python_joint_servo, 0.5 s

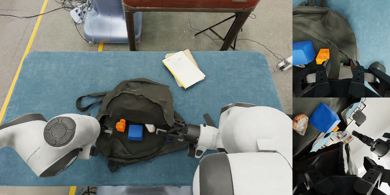R joints 33 25 -41 -152 102 81 13, 398 -68 141, 25 97 -8, -65 23 72, 85. L joints -49 -21 47 -165 46 159 100, 384 174 144, 25 -2 -97, 15 99 2, 42. Camera 216 -19 861, 39 1 -92, 1 -100 -1
right.servo_j([0.577, 0.440, -0.707, -2.648, 1.775, 1.405, 0.220])
right.gripper.move(0.085)
left.servo_j([-0.859, -0.370, 0.825, -2.884, 0.805, 2.781, 1.739])
left.gripper.move(0.042)

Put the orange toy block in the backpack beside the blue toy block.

left.servo_j([-0.834, -0.471, 0.970, -2.854, 0.740, 2.631, 1.996])
